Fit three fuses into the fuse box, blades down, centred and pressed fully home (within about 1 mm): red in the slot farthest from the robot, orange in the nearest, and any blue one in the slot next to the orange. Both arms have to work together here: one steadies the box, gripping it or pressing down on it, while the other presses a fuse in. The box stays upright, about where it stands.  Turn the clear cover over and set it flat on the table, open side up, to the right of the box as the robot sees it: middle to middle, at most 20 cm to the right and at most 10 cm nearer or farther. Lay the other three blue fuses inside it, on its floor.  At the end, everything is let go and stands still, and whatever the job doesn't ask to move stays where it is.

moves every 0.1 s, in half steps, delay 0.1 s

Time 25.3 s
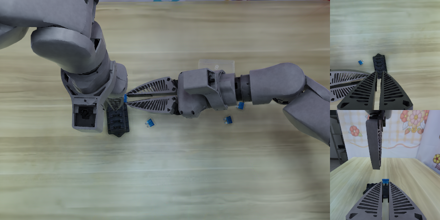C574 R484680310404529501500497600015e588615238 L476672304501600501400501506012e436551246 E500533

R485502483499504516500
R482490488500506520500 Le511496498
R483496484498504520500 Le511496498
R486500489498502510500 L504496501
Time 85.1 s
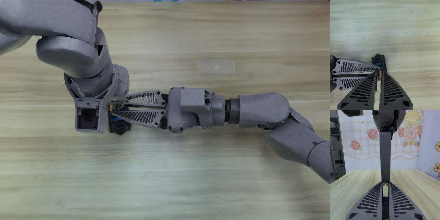C574 R476677305401510505505499600015e585620237 L476675304501600503400501507013e438550246 E500533

hold
hold
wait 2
L500500502500500500495
L500500502500500500495
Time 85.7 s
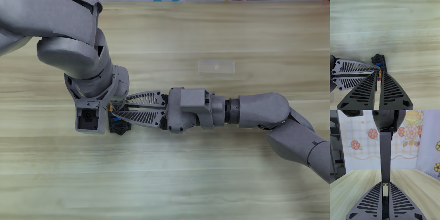C574 R476678305401510505505499600015e585620237 L476675304501600503400501507012e438550246 E500533

L500502500500500500495
L500500500500500500495
L500500500500500500495
hold
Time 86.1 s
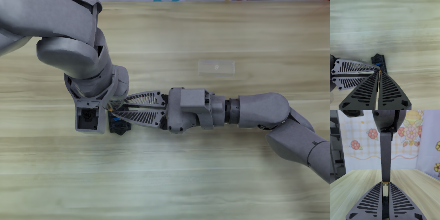C574 R476678305401510505505499600015e585620237 L476675304501600503400501507004e438550246 E500533

hold
hold
L500500500500500500508
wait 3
R502502500500500500514
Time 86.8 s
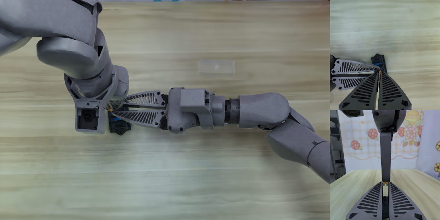C574 R476678305401510505505499600015e585620237 L476675304501600503400501507004e438550246 E500533

R502504500500498498508
R504514503501498494500
R503520505500498492500
R504522503500498492500
